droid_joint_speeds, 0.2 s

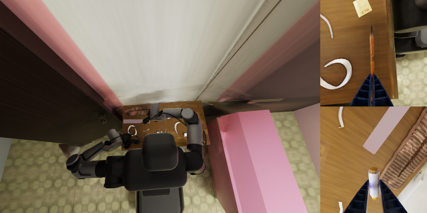R joints -83 -28 90 -83 110 -62 46, 393 10 77, 15 7 -99, 80 58 16, 19. L joints -4 71 -34 -138 -122 -69 -49, 170 214 78, -2 -26 -97, -100 9 -1, 2. Camera 62 -34 1324, 32 -2 -95, -6 -100 0

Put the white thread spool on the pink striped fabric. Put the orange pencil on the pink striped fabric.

[0.01, 0.02, -0.02, 0.18, 0.02, 0.11, -0.12, 0.95, -0.09, 0.05, -0.08, 0.02, 0.04, 0.05, -0.03, 1.00]
